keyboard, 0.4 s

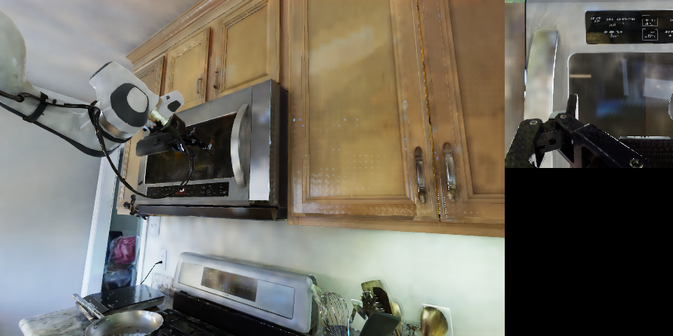R -159 -170 760, 56 38 74, -79 -1 61, 88. Camera 518, 0 -17 99, 100 -3 0

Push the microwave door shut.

> r1
